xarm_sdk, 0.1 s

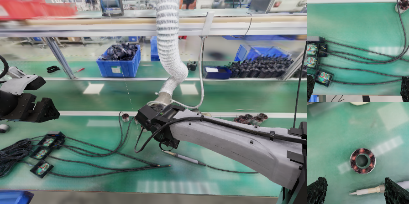R 319 -66 103, 44 -23 -87, -47 -89 -1, 63. L 272 352 299, 44 0 -90, -2 -100 -1, 94. Camera 51 -4 561, 73 2 -68, 2 -100 -1
right.set_servo_cartesian([319.0, -66.4, 102.9, -179.5, -29.9, -28.0])
right.set_gripper_position(567)
left.set_servo_cartesian([271.5, 352.1, 299.0, -179.1, -26.2, -1.7])
left.set_gripper_position(850)

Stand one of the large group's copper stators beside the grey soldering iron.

right.set_servo_cartesian([309.1, -72.6, 130.3, -180.3, -29.6, -27.9])
right.set_gripper_position(578)
left.set_servo_cartesian([271.5, 352.0, 299.0, -179.1, -26.2, -1.7])
